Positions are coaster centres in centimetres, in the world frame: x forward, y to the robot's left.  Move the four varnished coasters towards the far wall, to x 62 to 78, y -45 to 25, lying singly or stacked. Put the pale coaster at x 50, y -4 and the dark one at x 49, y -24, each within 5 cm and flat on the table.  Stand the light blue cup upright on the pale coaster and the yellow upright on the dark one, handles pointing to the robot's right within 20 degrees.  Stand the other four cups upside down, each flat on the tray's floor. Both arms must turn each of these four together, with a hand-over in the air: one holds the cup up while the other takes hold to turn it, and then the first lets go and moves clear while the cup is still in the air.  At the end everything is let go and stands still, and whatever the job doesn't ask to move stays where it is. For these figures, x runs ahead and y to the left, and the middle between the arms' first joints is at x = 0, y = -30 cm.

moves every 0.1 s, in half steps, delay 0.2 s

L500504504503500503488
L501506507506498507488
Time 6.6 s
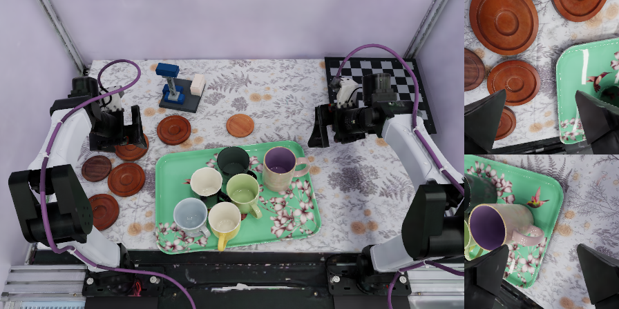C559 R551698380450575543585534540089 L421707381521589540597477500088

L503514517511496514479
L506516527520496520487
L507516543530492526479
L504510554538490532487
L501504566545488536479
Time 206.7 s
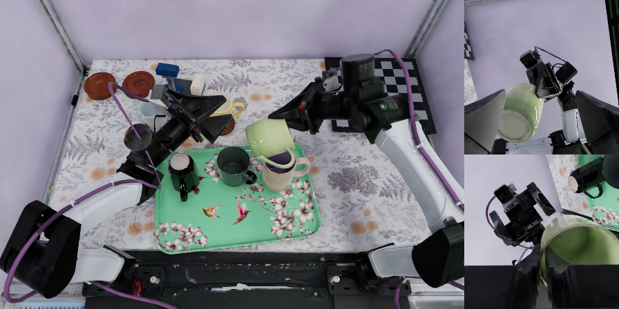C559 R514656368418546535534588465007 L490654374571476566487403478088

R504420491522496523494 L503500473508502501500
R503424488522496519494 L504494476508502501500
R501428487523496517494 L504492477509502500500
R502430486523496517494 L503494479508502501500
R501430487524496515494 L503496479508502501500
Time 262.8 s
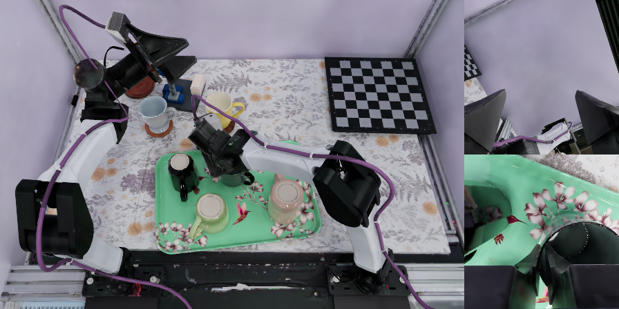C559 R481720371475583550590500545008 L472629392580470552495410456088

R500496500500500500493
R500496500
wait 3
R500484500
R500470500
R500440500499502502493
R499412502499502506493
R495412506502502510493
R501400507499504517493
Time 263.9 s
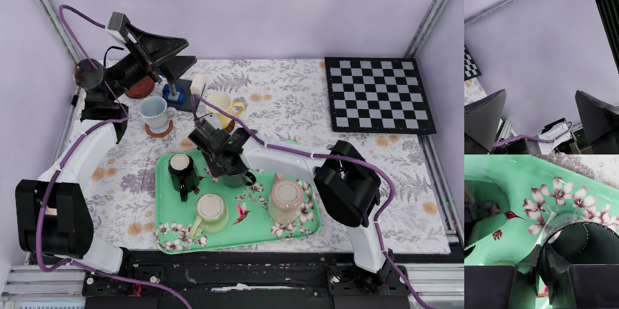C559 R482718370477585548589499545008 L472629392580470552495410456088

R513390506496506523493
R513388506497506525493
R513368506496506538493
R512356503493506550492
R514350502489508559492
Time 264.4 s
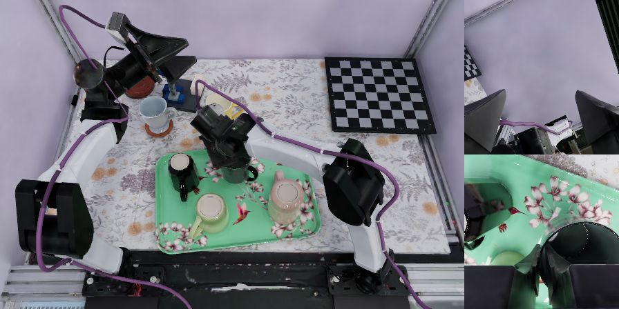C559 R483710371475587543590505543008 L472629392580470552495410456088

R517350501487508562493
R518358495485508563493
R516370488483506562493
R514378482480504564493
R513378482480502564492
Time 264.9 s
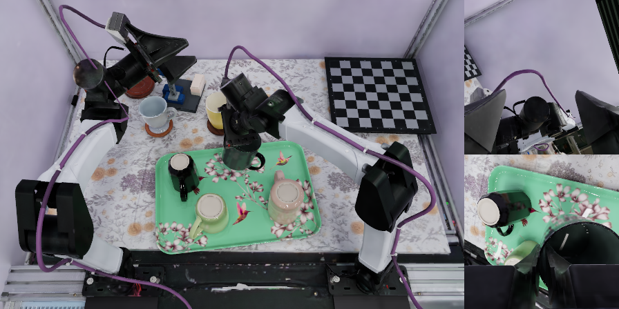C559 R489691374455580539588533533008 L472629392580470552495410456088

R510372483481502566492 L502508495
R507364484482502569492 L505514489
R507360484484502570493 L510530474
R506356483485500572492 L515548461
R506354483487500573493 L522568451
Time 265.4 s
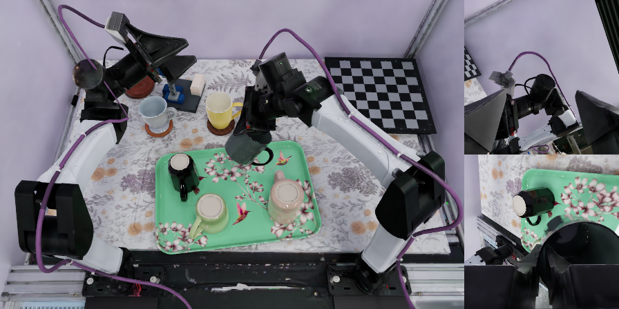C559 R495678374437571532577561518008 L472628391580470552495411455088

R506352481487500573493 L526572448
R505354480490498570493 L522570451
R504360477493496565492 L519562458504494502500
R502372477496494557493 L515554467504494502500
R496394474502492545492 L507538484504492502500
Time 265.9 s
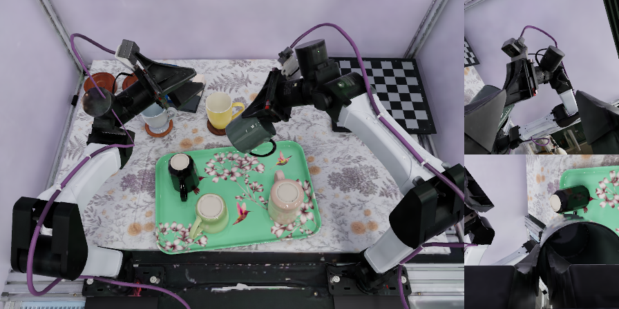C559 R500663376420553530555583501008 L476639380581471551494410458088

R498402475504492541493 L508536488502494501500
R499408473505492537493 L506536492502494501500
R503410475506492536493 L508540488
R504412476509492533493 L507538490
R505412474510492531493 L507532490
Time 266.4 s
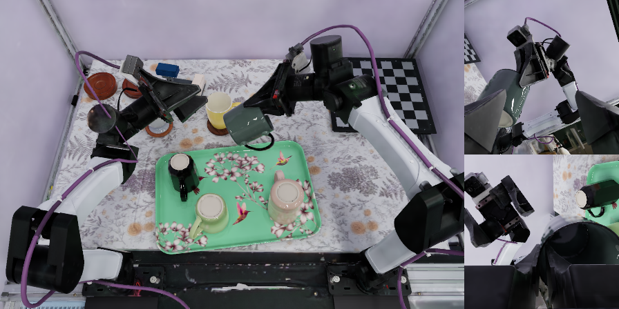C559 R501655376413541529540591493008 L478643375581470551494410456088

R503420473512490527493 L505528494
R503422473512492527493 L505530494
R503424473512492527493 L504532495
R506426472510492526493 L507534494
R506428472512490523493 L505528498
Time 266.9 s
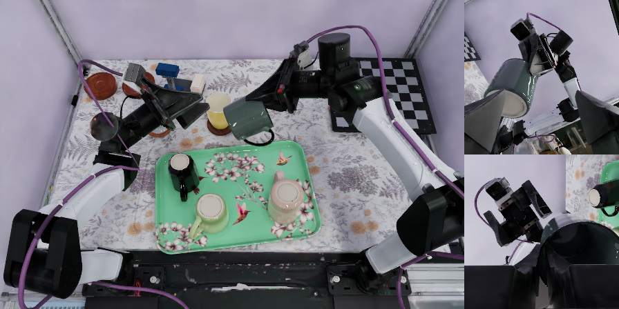C559 R502650377411534530532594490008 L478646372581470551494411456088

R503430473515490520493 L504524500
R502436472516490518493 L501522503
R500438471517490516493 L500522504
R500440471517490516493 L501522503
R502442472515490515493 L502522505
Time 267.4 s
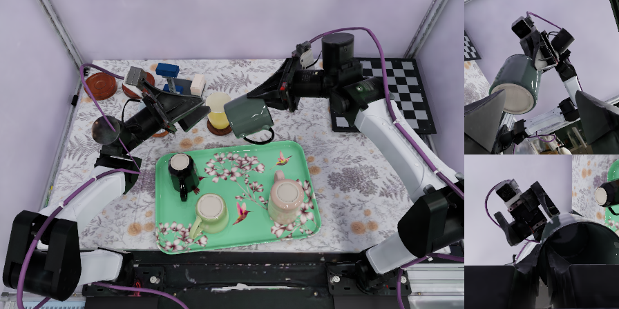C559 R502649377410531530529595488008 L479647371581470551494411455088

R501446474516492514493 L503520503
R502460481513494510493 L501512503
R501482494506498505493 L501508503
R498500504 L501504503
R498514510
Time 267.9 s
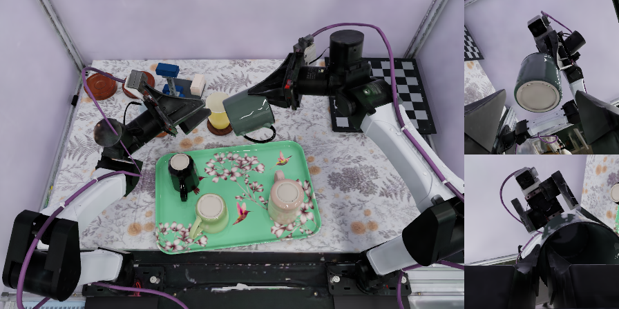C559 R502640372407522528522597496008 L479649371580470552496410456088

R500514511
R500514511
R500512511
R500512511
R500512511
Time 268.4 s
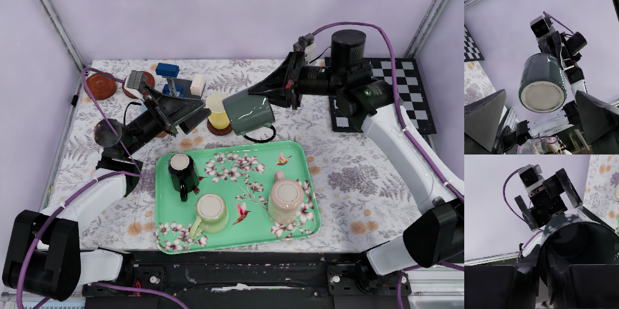C559 R502639372406521527521598497008 L479649371580470552496411455088

R498510510
R499508506
R501504503
hold
hold
hold
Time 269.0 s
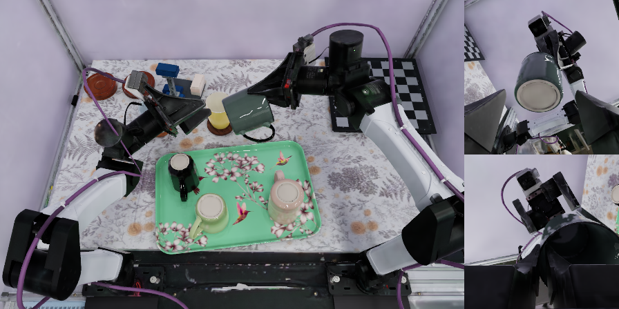C559 R502641373407522528522597495008 L479650371580471552496410456088

hold
L509500504
L517498506500504500500
L537494515
L552484521502506501500
L561468525507502499500
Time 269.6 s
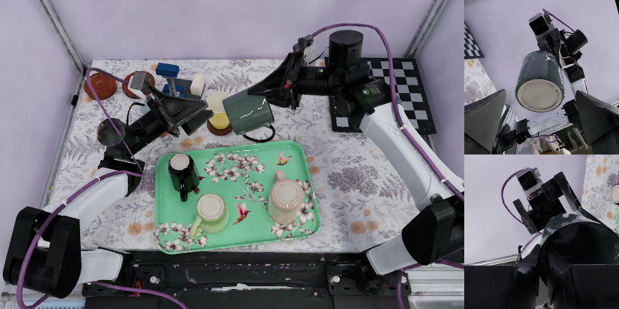C559 R502641373407523528522597494008 L481651371581472552496410458088

L560460527509500500500
L541468525507496499500
L525474522504494500500
L510480517503492499500
L503482512503494499500
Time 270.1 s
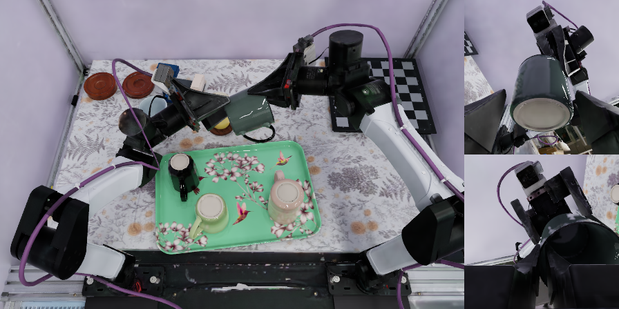C559 R502641373407523528522597494008 L492650374583472547494410457088

L504486500
L507490490
L512496477
L513502466
L509508460
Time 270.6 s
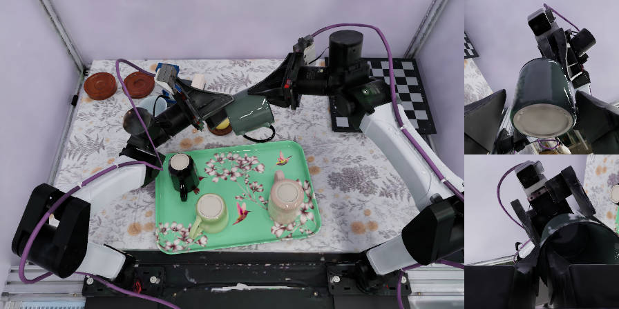C559 R502641373407523528522597494008 L494650374583471549494410457088

R500496500 L508506458
R500494500 L506504468
R500494500 L504500476504496500500
R498494499 L504498482504496500500
R500494500 L501496483504496500500
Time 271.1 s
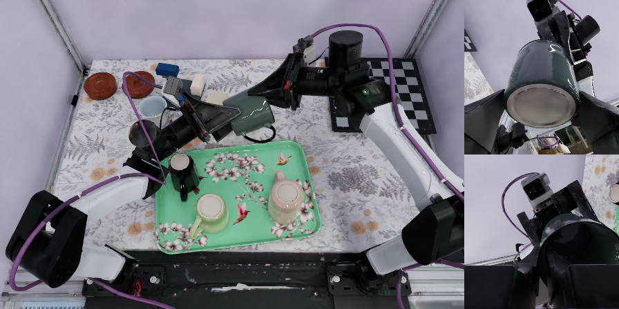C559 R502642373407524528523597495008 L498653368583472549494410458089

R500494500 L504494491
R500494500 L505488498
R498494499 L508486501
R500494500 L507486503
R500494500 L508486506
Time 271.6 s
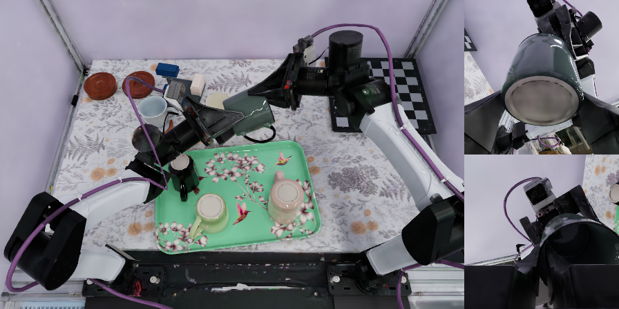C559 R502642373407523528523597494008 L499654366582472549495410457089

R498496499 L509484509
L509484509
L507484510
L505484509
L503484508
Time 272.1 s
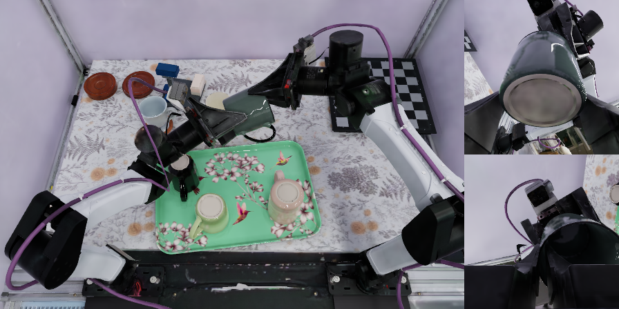C559 R502641373407523528523597494008 L501654366582472550495410457089

L503484508
L503484508
L501484507504500502460
L501488503502500501460
L499492502502500501460
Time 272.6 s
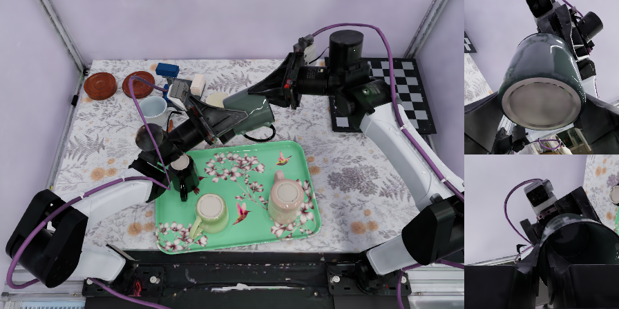C559 R502641374407523529522597495008 L501653366582471550495410456087

L499494502502500501460
L497496501502500501460
L497496501
hold
hold
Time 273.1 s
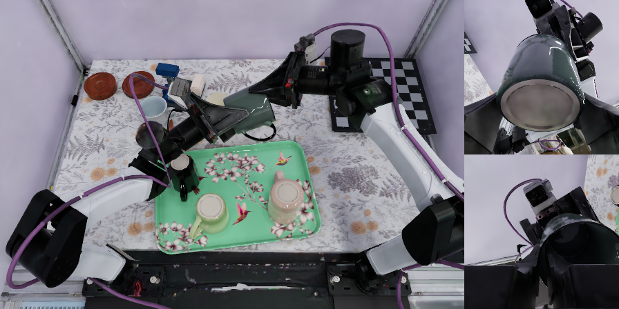C559 R503641374407522529522597495008 L501652367582472549495410456086

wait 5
R500504500
hold
R500504500
hold
hold
R500504500500500500526
R500504500500500500526
R500504500498500499524
R502504501 L497486497503500493490
R502504501 L497484497503500493490
R502504501 L497484497503500493490
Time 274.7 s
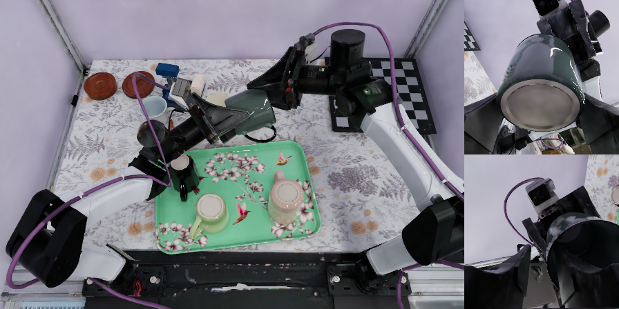C559 R503640374407522529522598495032 L502654367583475549498410457086

L497484497503500493490
R507504499 L498484495503500493490
R512502499 L498486495502500495490
R533496491 L497490497
R549494483 L498494499
R575494479500500496500
R590498475499500493500
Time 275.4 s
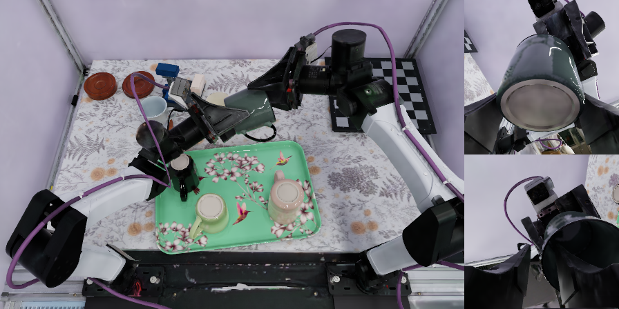C559 R504640373407522528521598495033 L502652367583472549496410456086

R572506477497498492500 L497502501
R568520480497496483500 L497510501499500508490
R567534482498496475500 L497516503496500514490
R575554490499498462500 L497532503495500526490
R575576499497500453500 L494544504492502538490
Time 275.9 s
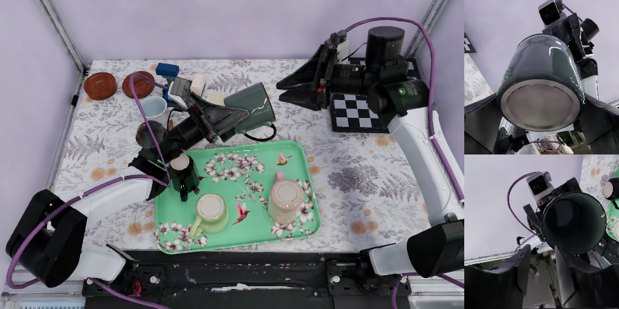C559 R518636370408524532525597499033 L501652366583472549495410456086

R573596504493500447500 L492556507491502549490
R574608507491502441500 L494560508490504557490
R580610507492506439500 L493566506488506560490
R583606505493506438500 L493574501485508563490
R585602505496506437500 L490580498485508563490
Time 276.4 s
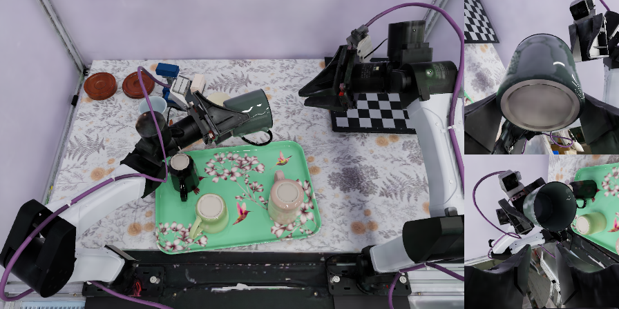C559 R530642370417543535548588505033 L500659368585491551514409461086

R587598506496506437500 L487584494482510564490
R588596509496506437500 L485586493482510564490
R590594510496508437500 L486588496482510564490
R592592510498508436500 L486596498479508565490
R594592511498508436500 L485600495479508567490
